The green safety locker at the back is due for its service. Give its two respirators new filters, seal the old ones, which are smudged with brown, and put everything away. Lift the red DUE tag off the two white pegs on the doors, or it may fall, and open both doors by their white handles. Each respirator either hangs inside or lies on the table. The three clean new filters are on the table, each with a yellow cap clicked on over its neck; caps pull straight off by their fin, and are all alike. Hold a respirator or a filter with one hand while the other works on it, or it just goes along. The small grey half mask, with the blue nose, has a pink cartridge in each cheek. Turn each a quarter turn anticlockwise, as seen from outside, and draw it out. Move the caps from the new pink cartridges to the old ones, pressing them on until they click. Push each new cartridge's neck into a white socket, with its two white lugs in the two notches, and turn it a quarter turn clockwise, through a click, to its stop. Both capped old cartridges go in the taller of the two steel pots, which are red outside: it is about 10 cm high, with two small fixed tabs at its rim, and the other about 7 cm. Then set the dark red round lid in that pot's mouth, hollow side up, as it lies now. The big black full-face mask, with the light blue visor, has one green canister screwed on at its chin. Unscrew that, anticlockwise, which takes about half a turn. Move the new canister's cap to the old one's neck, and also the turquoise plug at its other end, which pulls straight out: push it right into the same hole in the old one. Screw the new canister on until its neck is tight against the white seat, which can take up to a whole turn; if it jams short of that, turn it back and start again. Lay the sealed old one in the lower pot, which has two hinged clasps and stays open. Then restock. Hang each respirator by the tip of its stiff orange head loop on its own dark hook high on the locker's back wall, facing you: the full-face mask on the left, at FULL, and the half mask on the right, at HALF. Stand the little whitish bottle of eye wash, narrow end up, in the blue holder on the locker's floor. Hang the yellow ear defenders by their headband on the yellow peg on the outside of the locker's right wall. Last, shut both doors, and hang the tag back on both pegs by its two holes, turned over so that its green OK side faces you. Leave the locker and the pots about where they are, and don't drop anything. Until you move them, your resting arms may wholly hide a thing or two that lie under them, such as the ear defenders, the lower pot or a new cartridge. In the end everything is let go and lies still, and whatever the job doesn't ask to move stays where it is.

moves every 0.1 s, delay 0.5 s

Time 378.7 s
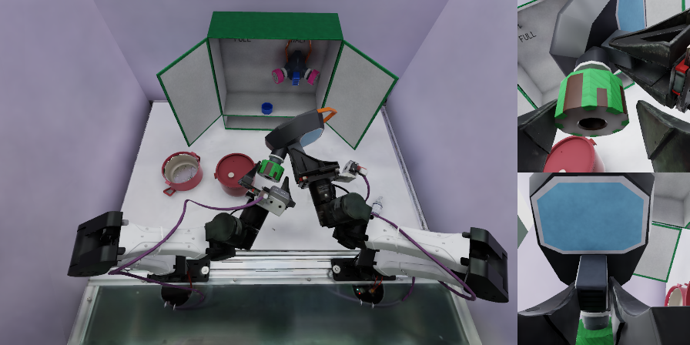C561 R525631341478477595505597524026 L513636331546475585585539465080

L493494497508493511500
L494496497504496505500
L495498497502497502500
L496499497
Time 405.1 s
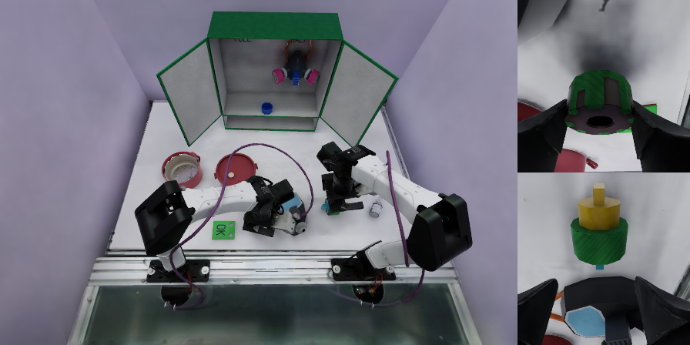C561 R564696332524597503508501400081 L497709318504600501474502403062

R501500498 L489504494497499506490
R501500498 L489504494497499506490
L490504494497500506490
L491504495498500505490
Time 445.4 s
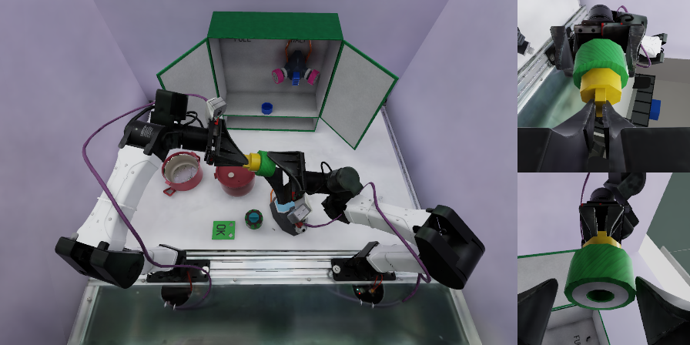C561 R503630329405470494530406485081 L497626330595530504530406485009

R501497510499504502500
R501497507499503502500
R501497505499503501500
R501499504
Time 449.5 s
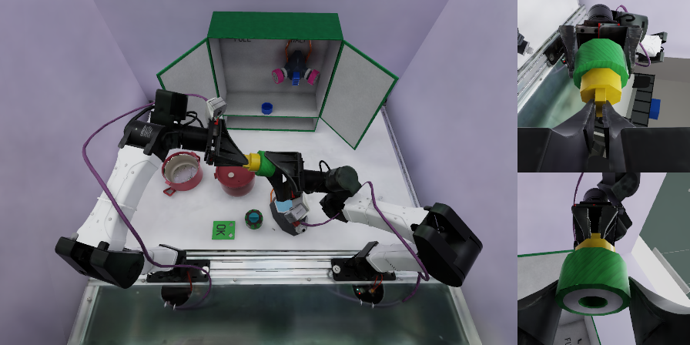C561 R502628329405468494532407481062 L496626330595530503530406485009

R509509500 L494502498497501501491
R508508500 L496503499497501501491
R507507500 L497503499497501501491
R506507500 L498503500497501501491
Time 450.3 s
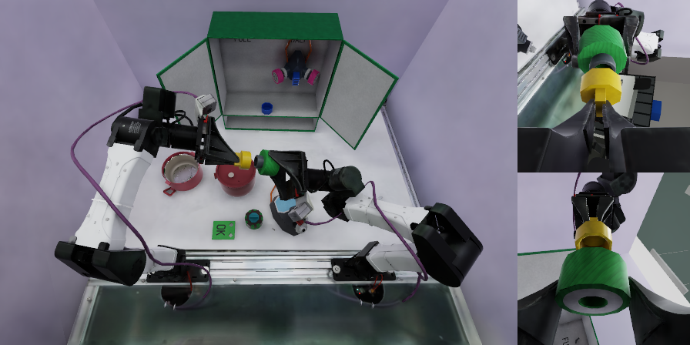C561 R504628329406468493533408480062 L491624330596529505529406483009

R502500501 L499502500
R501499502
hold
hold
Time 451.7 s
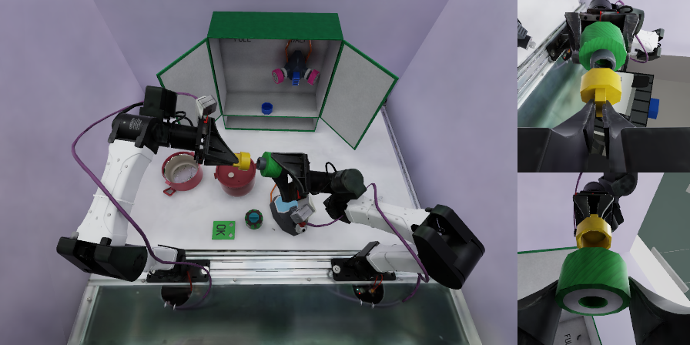C561 R506629329405468494533407481062 L491624330595530503530406486009

R519561516463522480490
R520566517461522478490
R522565516461522479490
R523557512462522480490
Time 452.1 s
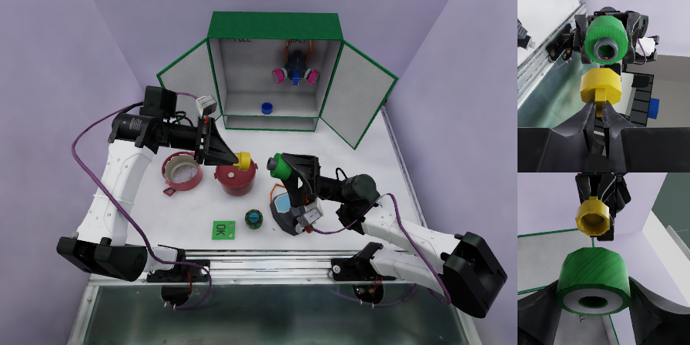C561 R513630329405472511527404490062 L491624330595530503530406486009

R525546509464522482490
R527540507466522484490
R529539506467522484490
R530540504467522485490
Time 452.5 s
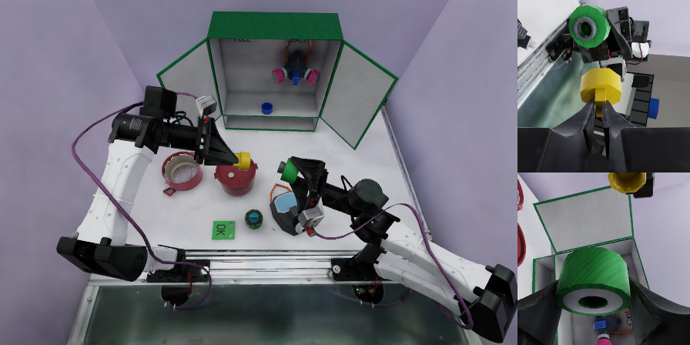C561 R520643332407493537514402516062 L491624330595530503530406486009

R528540502466522485490
R529539501466522485490
R529537501467522486490
R531535501468522486490
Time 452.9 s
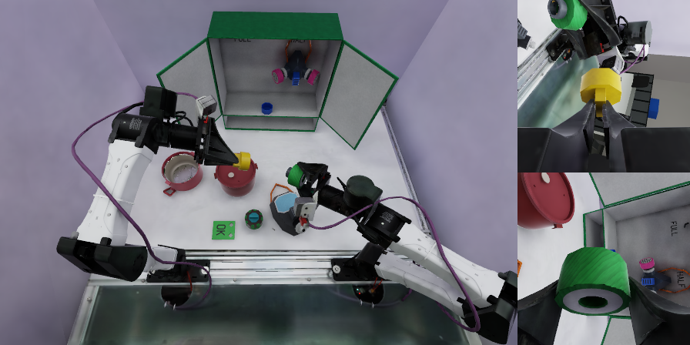C561 R529656335420524555505411546062 L491624330595530503530406486009

R531534500468522487490
R529533498468521487490
R528530497469521488490
R527530496469520488490
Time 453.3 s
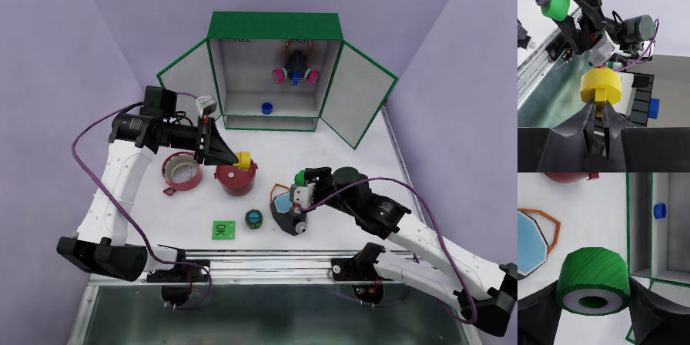C561 R537668337439554558505430571062 L491624330595530504530406485009

R527531495469520488490
R526529494469520489490
R524527493470519489490
R521522492473517491490
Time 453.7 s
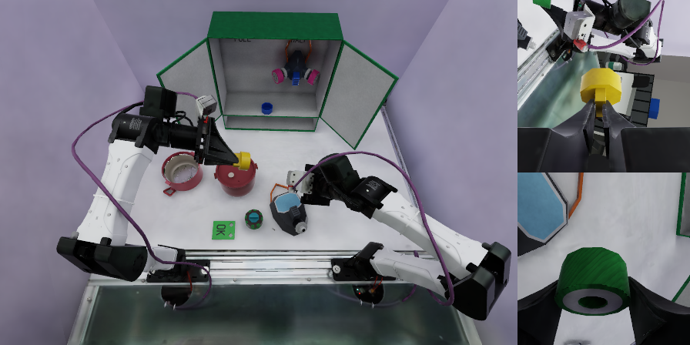C561 R546680339460576551514450586062 L491624330595530504530406485009

R518519491475515492490
R514517491479512494490
R511516491482509495490
R506518491486506497490
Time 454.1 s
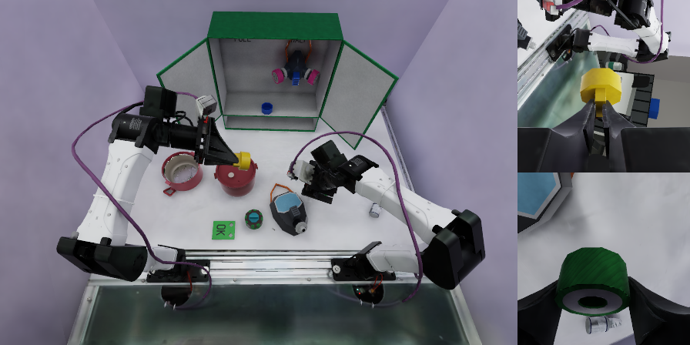C561 R556692341484594530531476592062 L491624330595530504530406485009

R503520492489504498490
R500519493492502500490
R499520493494500501490
R498518492495500501490
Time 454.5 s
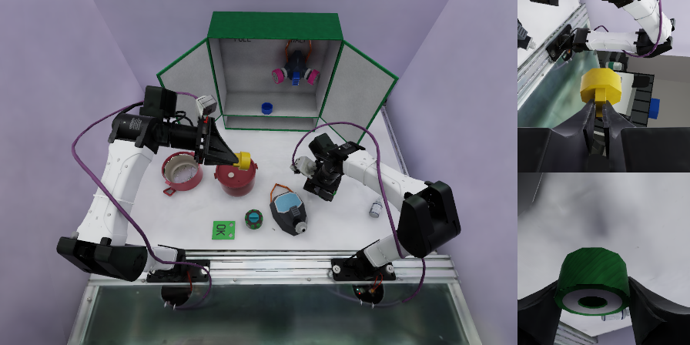C561 R562699341497599511545492589062 L491624330595530504530406485009

R498517491495499501490
R498514492495499501490
R498512491494499501490
R499509491494499501490
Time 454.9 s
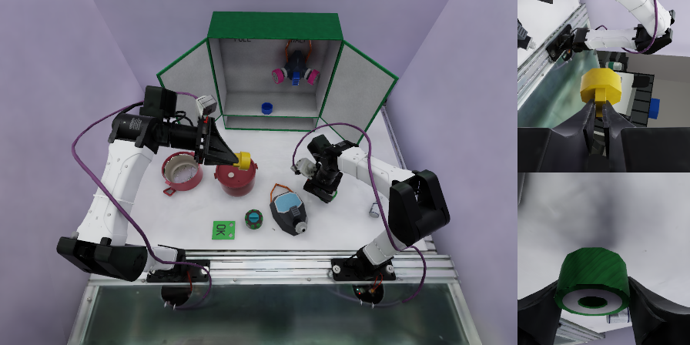C561 R564705341500600504549496587062 L491624330595530504530406485009

R499507490494499500490
R499506489494499500490
R499505488494499500490
R499505488493499500490
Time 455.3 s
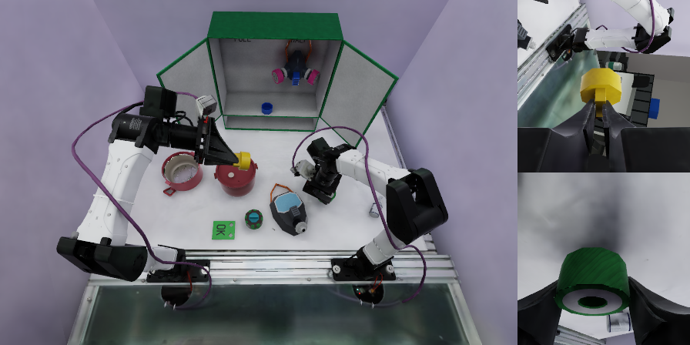C561 R564708342500600505550496587062 L491624330595530504530406485009

R500505489494499500490
R499503491495499501490
R499502492496499501490
R499502492496499501490
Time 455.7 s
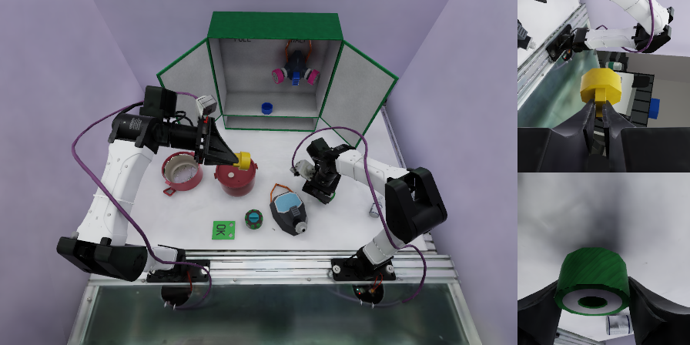C561 R564709342500600505550495587062 L491624330595530504530406485009

R499501494497499501490
R499501496498500501490
R499500497499500500490
R499500499500500500490
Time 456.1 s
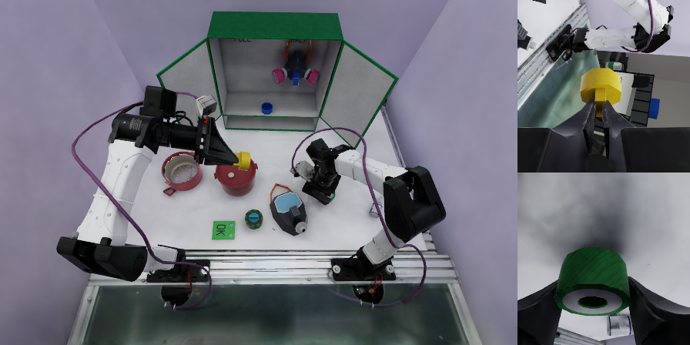C561 R564710342500600504550496587062 L491624330595530504530406485009

R499500499500500500521
R500500499500500500521
R500500499500500500520
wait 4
R499494500 L494496504500497500491
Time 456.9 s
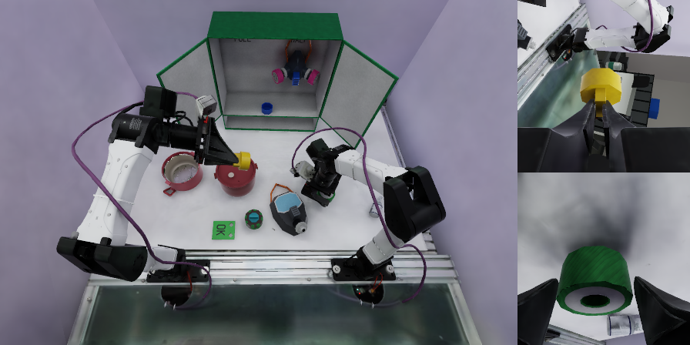C561 R564710341500600504550496587080 L491624330595530504530406485009

R499487500 L488491509500494500491
R498474499 L474481518500487500491
R497460500 L464474523499483500491
R487448504503494502500 L457470526498480500491
R478442505503489502500 L456470525496480500491
R460448500502480502500 L466478517495485500491
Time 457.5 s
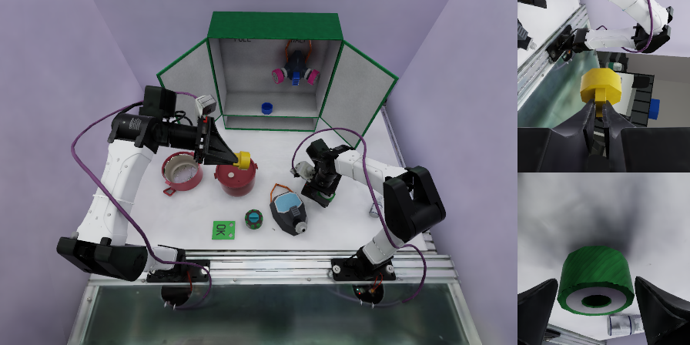C561 R564710341501600503550497587081 L490624331595530505530406485009

R448456495500473502500 L475485511495489500491
R438468487499469501500 L489495501495495499491
R434478483497468500500 L497499497496499499491
R432486478497470500500 L500502495496500499491
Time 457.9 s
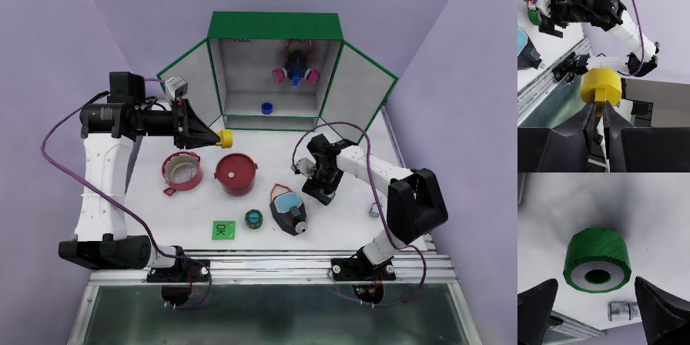C561 R563702341501600503549497587081 L478615341592529526533406488009

R431489476498472501500 L501502495497501499491
R431491473498474502500 L501502496
R431493471499476502500 L501502496
R431495469499478502500 L501502497
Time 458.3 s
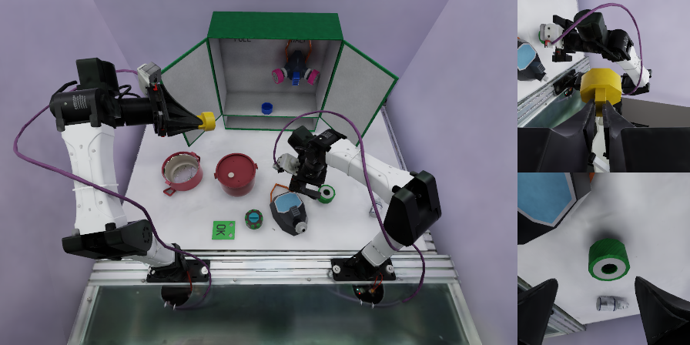C561 R546689340497600506527495596081 L469609347588529537534406493009

R432498467499479502500 L500501498
R441503470498483501500
R449507473498485501500
R466513482498490499500
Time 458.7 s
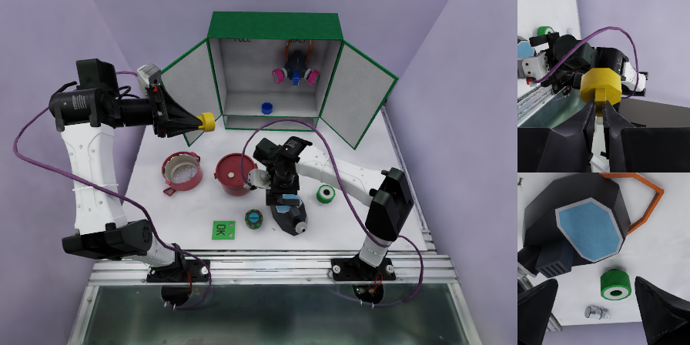C561 R525688332497600503499497600081 L469609346588529537533406495009

R478517488498494498500
R487515494498496498500
R490512498
R490504499
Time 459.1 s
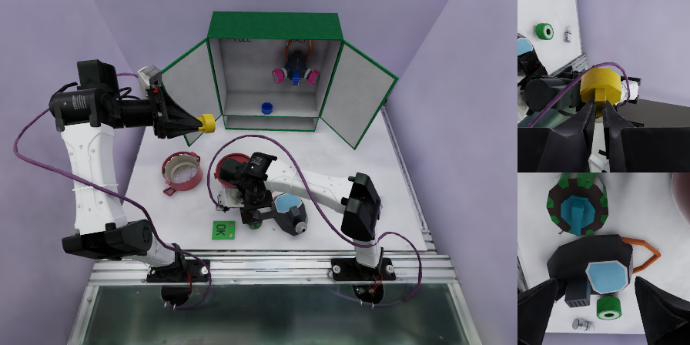C561 R504690322496600501478498597081 L469609345589529536533406496009

R490499499500498503500
R491497499500498503500
R492497499500498503500
R491497499500498503500
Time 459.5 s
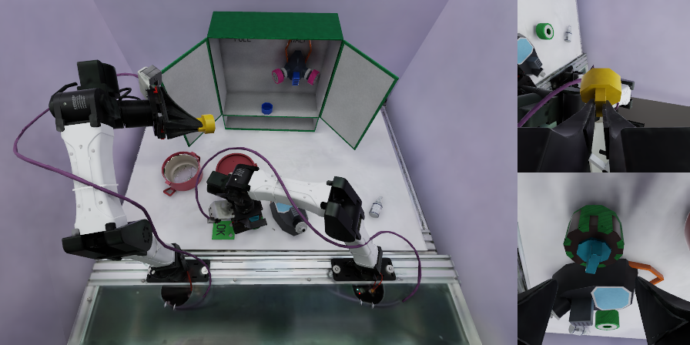C561 R499696319501600499472501596081 L469609345589529536533406496009

R491497499500498503500
R492497499500498503500
R493498499500498503500
R495498499
R497499500
R498498500
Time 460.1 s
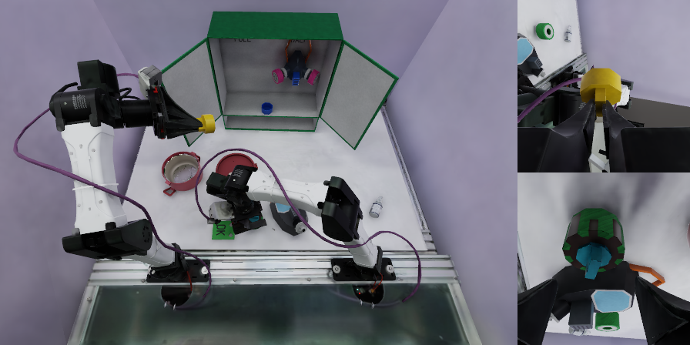C561 R499698319502600498472502596081 L469610345589530536533406496009

hold
hold
hold
hold
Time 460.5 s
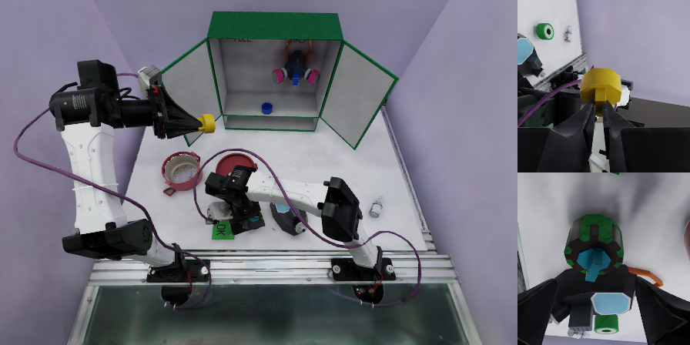C561 R498697318500600498471502596081 L469609345589529536533406496009

R501504500
R501507499500501499500
R501515499
R503522498500502499500
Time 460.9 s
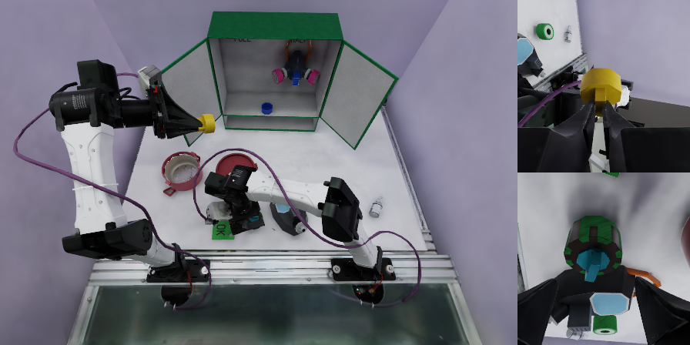C561 R497697318499600498471502596081 L469609345589529536533406496009

R504523498
R506524497500502497500
R503520498
R504521498500502498500
R506521498500503497500
R507520499500503497500
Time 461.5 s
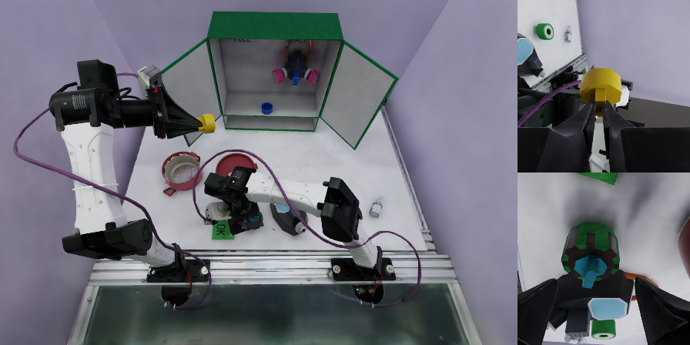C561 R496699318498600499470501595081 L469609345589529536533406496009

R507519499500503497500
R507519499500503497500
R507517499499503497500
R508516499499503497500
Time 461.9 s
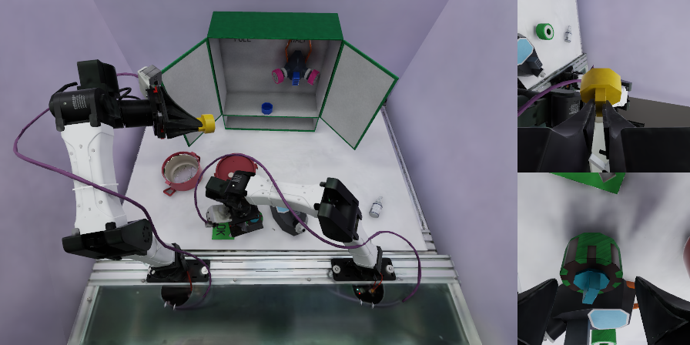C561 R496703318497600499470500595081 L469609345589529536533406496009

R508513499499503497500
R509512498499503496500
R509510498499503496500
R509510498499503496500
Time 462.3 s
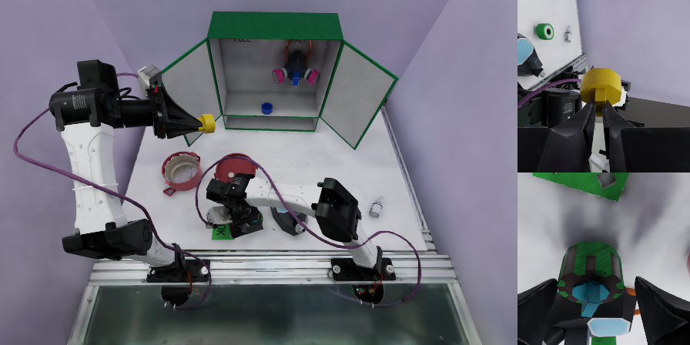C561 R495706318497600499470500595081 L469609345589529536533406496009

R509509498499503496500
R509508499499503497500
R508508499500503497500
R507506499500502497500
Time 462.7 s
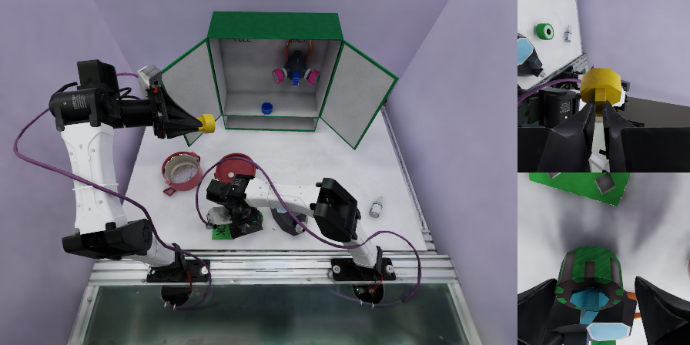C561 R495707318497600499470500595081 L469609345589529536533406496009

R503503501
hold
R501499502
R501499502
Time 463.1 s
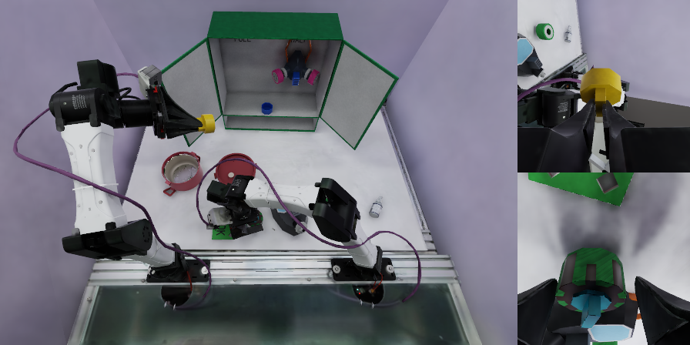C561 R496709318498600499471501596081 L469609345589529536533406496009

R500499502
R501499502
R500499502
hold
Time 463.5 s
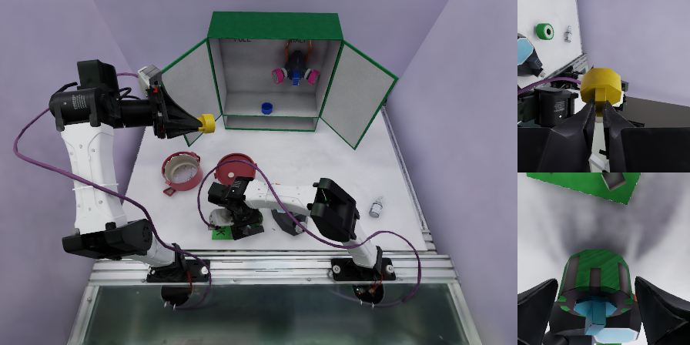C561 R497710317500600498472502596081 L469609345589529536533406496009

hold
hold
R500499501500500501460
R500499501500500501460
R500499500500500501460
R500499499500500500460
R500499499500500500460
R500499500500500500460
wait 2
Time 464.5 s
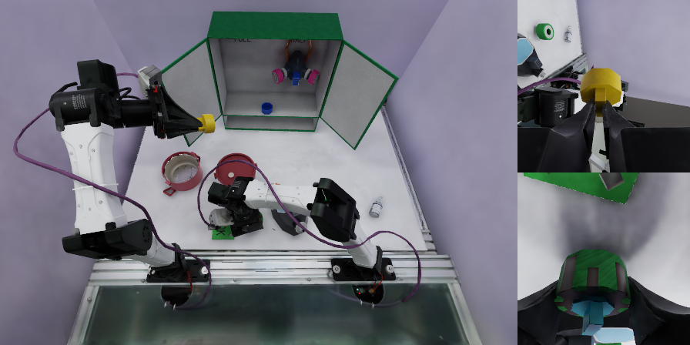C561 R497710318500600498472501596062 L469609345589529536533406496009

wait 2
R500493500 L508504497500503500491
R500488500 L516507495501507500491
R499475497501499502490 L532514490502515500491
R498463495502498504490 L545520484502521500491
R494447488505497511490 L555524480504526499491
R490434481508495519490 L559526479505528499491
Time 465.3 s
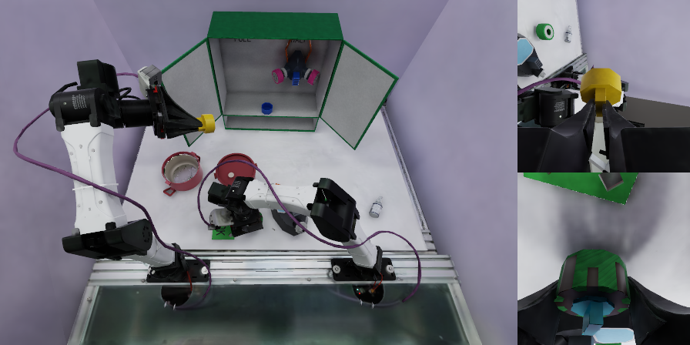C561 R497710318500600499472501596062 L469609345589529536533406496009

R490427473510495528490 L556523479507526499491
R494430468509495533490 L553520480509524498491
R498440477506499537490 L540517486508517498491
R497446486502502540490 L531514490507512499491
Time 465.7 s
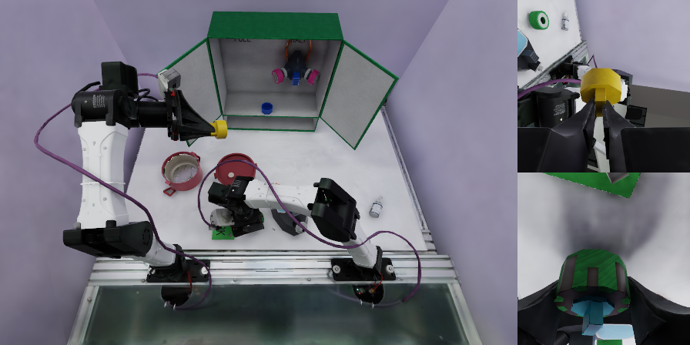C561 R498708317501600498472502596062 L479614343593529522532406491009

R496451496497505541490 L518509495505506500491
R494451499493505543490 L511506497503503500491
R495451508491506544490 L506507499
R497450510490505544490 L504508500
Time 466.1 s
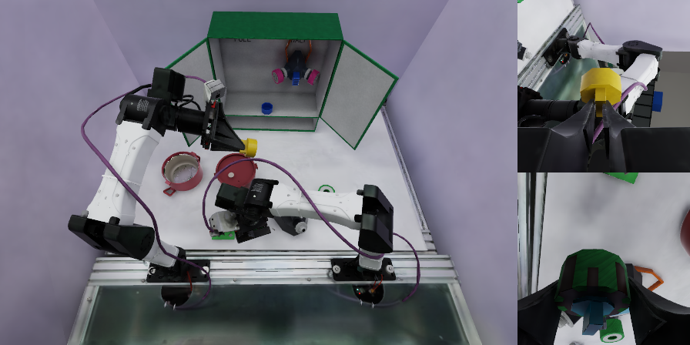C561 R499689309478597506468488594062 L497620335596528497526406478009

R498446512491503545490 L503507499
R498443513492501546490 L502508498
R502440516495499547490 L502508498
R506436517497497547490 L502507498
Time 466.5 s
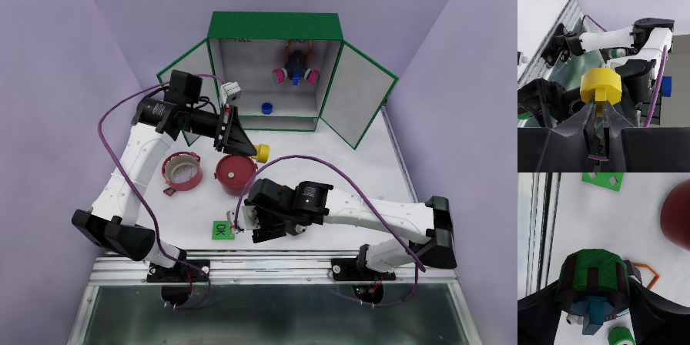C561 R504678306452587507476479595062 L502620333596526491522407471009

R511432519503495547490 L501503499
R515428519507493546490
R515425518513492545490
R515423518518491544490
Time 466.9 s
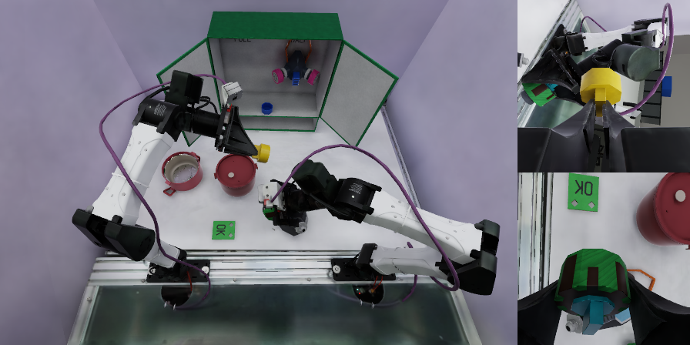C561 R511666313422562509497482598062 L503621333596526490522407471009

R504425513519490541490
R496427509520490539490
R488434501518491533490
R485442497515492529490
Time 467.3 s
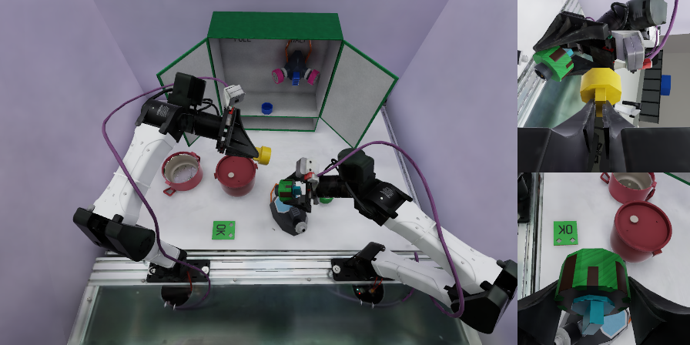C561 R519653323405528516513486598062 L503622332596526490523407472009

R490455494512495521490
R495464491510496514490
R501470491510499510490
R501477494507500508490
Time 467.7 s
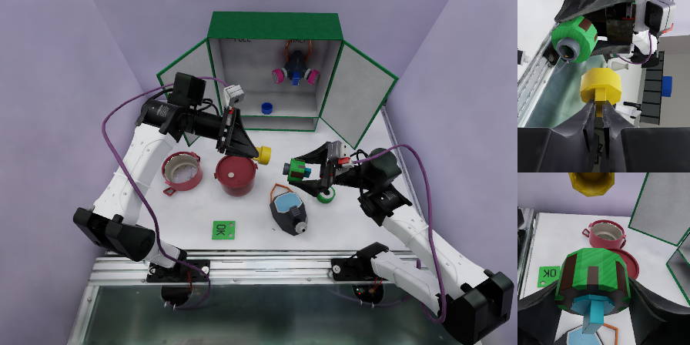C561 R522639331402493517518482597062 L503623333596527490524407471009

R501483496506500506490
R500486497505501505490
R500489498504501504490
R500493499502501503490
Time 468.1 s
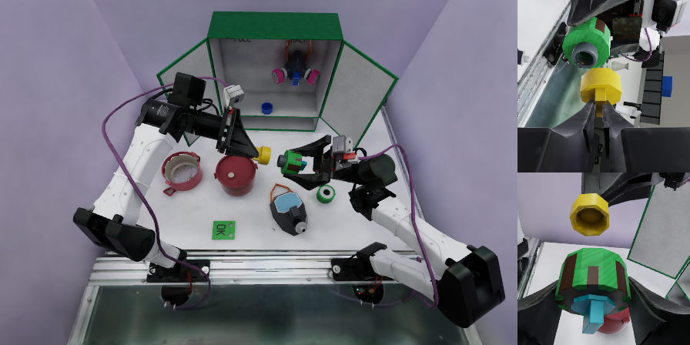C561 R519632331403477510515479597062 L503623333596527490524407471009

R500496500
hold
hold
hold
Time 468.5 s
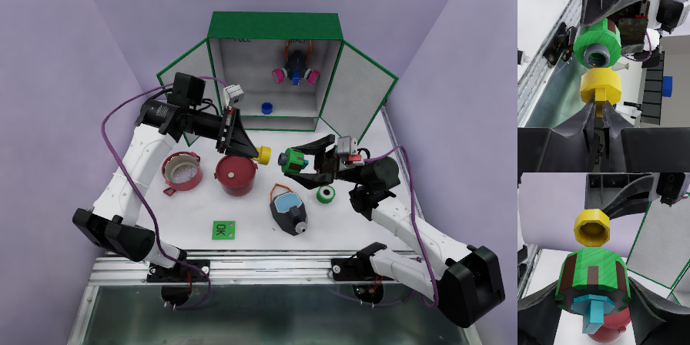C561 R519629330404473509515476596062 L503622332596527490523407471009

R500502501
R500502500
R500502500
R500502500
